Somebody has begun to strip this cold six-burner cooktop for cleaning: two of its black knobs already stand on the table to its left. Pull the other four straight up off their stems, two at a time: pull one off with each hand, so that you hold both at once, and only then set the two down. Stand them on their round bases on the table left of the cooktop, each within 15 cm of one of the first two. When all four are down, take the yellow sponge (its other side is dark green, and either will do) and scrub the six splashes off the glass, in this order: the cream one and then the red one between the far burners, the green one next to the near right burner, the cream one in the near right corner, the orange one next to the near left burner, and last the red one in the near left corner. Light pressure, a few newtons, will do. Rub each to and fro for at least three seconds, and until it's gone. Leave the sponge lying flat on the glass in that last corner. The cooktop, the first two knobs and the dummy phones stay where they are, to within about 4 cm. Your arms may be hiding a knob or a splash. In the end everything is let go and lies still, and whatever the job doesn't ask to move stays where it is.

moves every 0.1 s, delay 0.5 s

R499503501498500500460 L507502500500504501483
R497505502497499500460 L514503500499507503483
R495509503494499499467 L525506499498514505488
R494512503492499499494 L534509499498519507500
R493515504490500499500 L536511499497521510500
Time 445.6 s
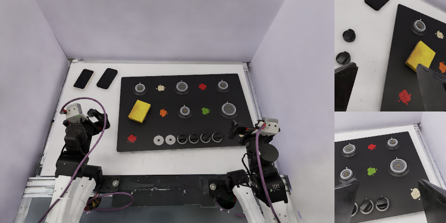C561 R588673336512512599599510487086 L429694350489529595592467521087

R495516504489501500500 L538512500497523511500
R495516504488502500500 L539510500498524512500
R495515504488502500500 L539509501499525511500
R494513503489501500500 L540506501501526511500
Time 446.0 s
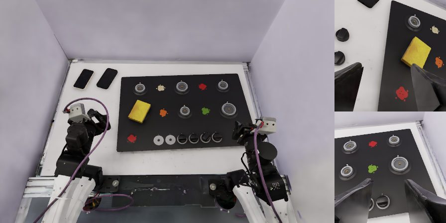C561 R586675337509516598599509489044 L434694350496530595594468514070

R493510503490500501500 L540504502501527510500
R493508503490500501500 L541503501502527510500
R491507503490500501500 L542501501502528509500
R489508504489498502500 L543497501504529508500
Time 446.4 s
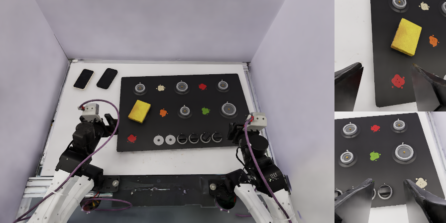C561 R583682339506527596600505492043 L443698350511535593597476497070

R487509504489498502500 L542493501504529507500
R488509504489498502500 L543488502505529506500
R487509504490498502500 L545484502506530505500
R487508504490497502500 L545484502507530505500
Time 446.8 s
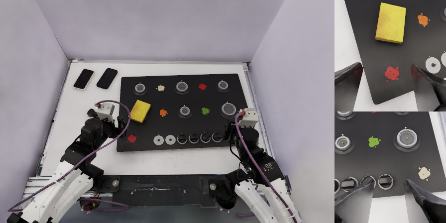C561 R580690341507543590600501492043 L456703350531544584595486472070

R486508504490497502500 L545486501507530505500
R485507505490497502500 L545487501506530505500
R484508506489497502500 L545488501506530505500
R483510506489497503500 L545487501506530504500
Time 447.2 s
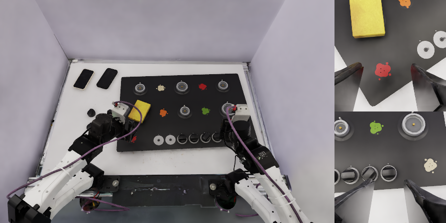C561 R577697342505557582600499494043 L467708350546553571586492450070

R482512506489497503500 L546488500505530504500
R479515508491497503500 L546490499504530504500
R477517509493498503500 L546492498503531504500
R477518511498499503500 L545496496502531505500
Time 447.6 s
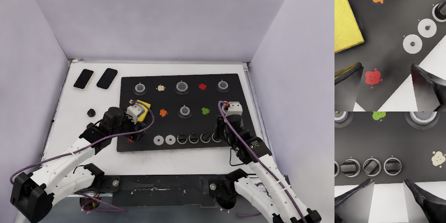C561 R574702344504567575600497497043 L477711350557560557573495432070

R479519513502500504500 L545499493501531506500
R485518511505501504500 L547501492501528505500
R491518509505502503500 L548502491500525504500
R494514509505502502500 L546502491500521503500
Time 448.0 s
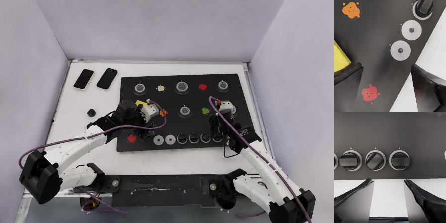C561 R569712345503580561600496501043 L491712351566565538551499414070

R495511510505502502500 L546503492500515502500
R497511509505502502500 L546504493501511500500
R498511507505502501500 L546505494501507499500
R498513506505502501500 L541513497502504498500
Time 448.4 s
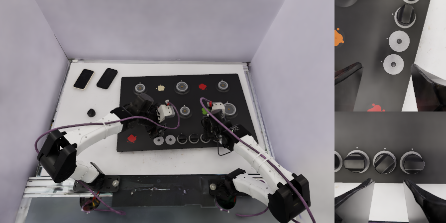C561 R564720347501582557600497503043 L506714351569570520527500404070

R498514507504502501500 L536517502503501497500
R499511507504502501500 L528514505503500496500
R499509507504502501500 L520514506504499495500
R499507507505502501500 L514512506504499495500
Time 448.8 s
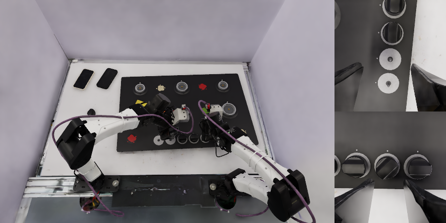C561 R563726347500582558600498503043 L519719348567574508513499401070

R499507507505502501500 L510513504503499495500
R500506506504502501500 L508514501502500497500
R500504506504502501500 L507513500502500497500
R501503505504502500500 L507510500502500497500
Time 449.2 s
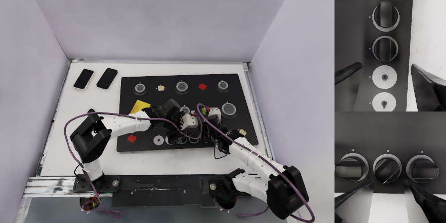C561 R563731347500582557600498503043 L527726347566575505510498400070

R502504505503502499500 L506507500502500497500
R502501505503502500500 L506506500
R502501505503502499500 L506507499
R502501504503502499500 L505508499
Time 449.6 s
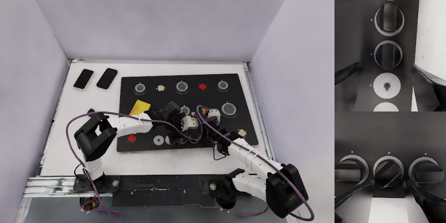C561 R562734348499581558600499503043 L529732348567574507511500401070

R502501504503502499500 L505506498
R502500504503502499500 L504503498
R502498504504502500500 L504500498
R502498504504502500500 L504499498
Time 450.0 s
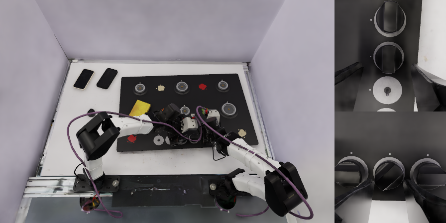C561 R562736348499581558600499503043 L529735349568573508511500401070

R502498504503502499500 L504499498
R502496504503502499500 L503499498
R502496504503502500500 L503499498
R502496504503502500500 L502499499
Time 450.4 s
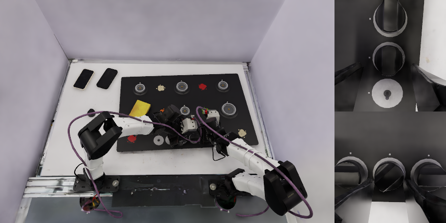C561 R562737348499581558600499503043 L529737349568573508511500401070

R502496503502502500500
R502497502
R502498501
R502498501
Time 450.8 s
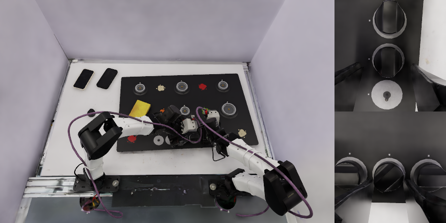C561 R562737348499581559600499503043 L530737348569572508511501401070

R501499501
hold
hold
hold
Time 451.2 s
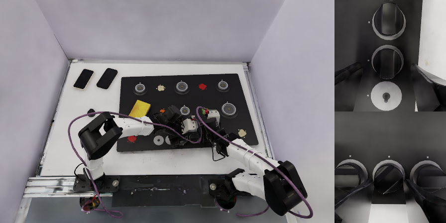C561 R562736349499580560600499502043 L530737348569572508511501401070

R501500501501495499508 L500500500500500500476
R500500501501489499508 L500500500500500500476
R498500501501481500506 L500499500500500500481
R495502500500473501500
R493504499499468501500 L501499500
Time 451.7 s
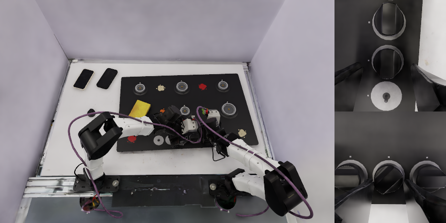C561 R562736349499580560600500502043 L530737348569572508511501401070

R492504499500465500500 L501498500
R492505498500464499500 L501497500
R492506497501464499500 L501496500
R493507497500472499500 L501496500
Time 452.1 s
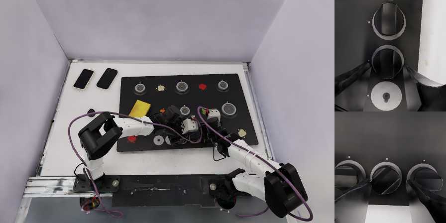C561 R563735350496579562600499508050 L530737348569572508511501401047

R494507496500479499500 L501496500
R496507496499486499460 L501496500500501500460
R496505496499490500460 L501496500500501500460
R499505497499494499460 L501496500500501500464
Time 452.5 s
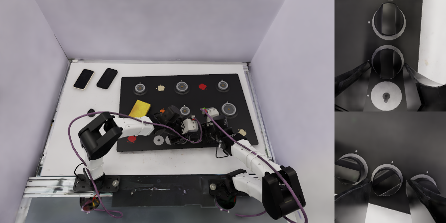C561 R562735351479578559595501532050 L530737348569572508511501401047

R499505497499495499460 L501497501500501500484
R499505497499496500460 L501497501500501500484
R499505498499497500490 L501497501500500500484
R499501498 L501493501
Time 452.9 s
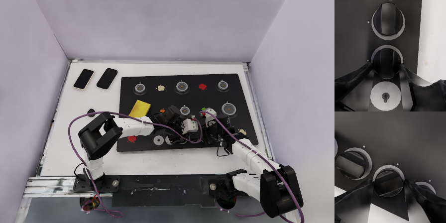C561 R560736352470578555589501547044 L530737348569572508511501401036

R499497498 L501490500
R499491498 L501484501
R499485498 L501479501
R499477498 L501473500
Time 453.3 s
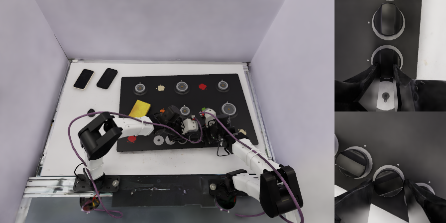C561 R560736352469578554587500550044 L530736348569572508511501401017

R499470498 L501467500
R499464498 L501462500
R499463497 L501459501
R498466496 L500461500
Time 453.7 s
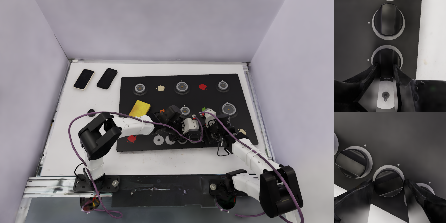C561 R560736352468578554586500550044 L530736348569572508511500401017

R497467495498499502490 L499463499
R497476495498499502490 L498474499
R496483495498499502490 L498482499
R496489495 L498489499
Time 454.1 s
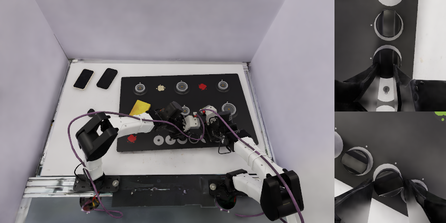C561 R561729352469578555586498551044 L531729348568573507511500401017

R495491497 L499491499
R494489499501499503490 L501490500
R494488501501499503490 L501490501502501498490
R494489501501499503490 L501491501
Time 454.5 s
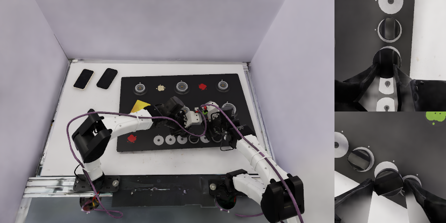C561 R561722352470579554586498551044 L531721349568573508511500401017

R495492501501499503490 L501495501
R496496499 L501498501
R497500497
R497501498
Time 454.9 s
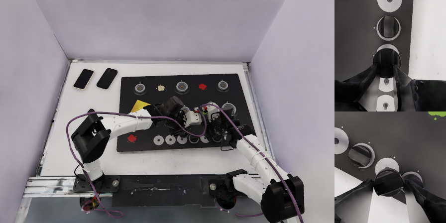C561 R561722351471580552586498550044 L531720348568573507511500401017

R498501498
R499502499
R500502499
hold
